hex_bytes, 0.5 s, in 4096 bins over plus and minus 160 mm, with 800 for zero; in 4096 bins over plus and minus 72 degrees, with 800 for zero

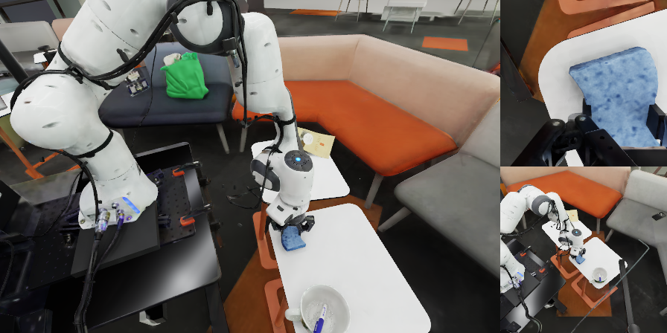R 96 725 408, 0 100 0, 100 0 -9, 54. Camera 738, -4 69 72, 100 6 0

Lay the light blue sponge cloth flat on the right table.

7FF7FE801800800800D7C
